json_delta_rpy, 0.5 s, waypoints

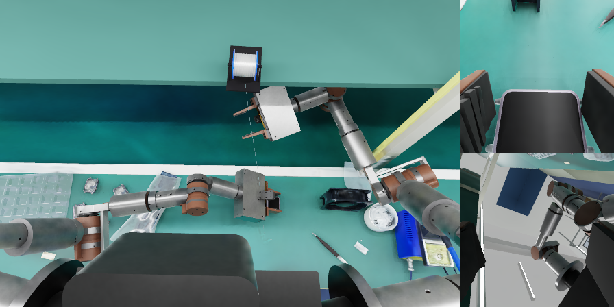R 432 -65 242, -36 93 -12, -82 -37 -44, 59. L 263 -179 48, -4 -82 -57, -100 2 5, 49. Camera 32 -39 953, 40 1 -92, 2 -100 0

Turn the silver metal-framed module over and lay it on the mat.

{"right": {"position": {"x": 2.3, "y": -10.9, "z": 1.8}, "rotation": {"roll": -0.4, "pitch": -0.4, "yaw": -0.5}, "grip": 0.81}, "left": {"position": {"x": 1.2, "y": -17.1, "z": -23.6}, "rotation": {"roll": 2.7, "pitch": -1.9, "yaw": -2.1}, "grip": 0.52}}
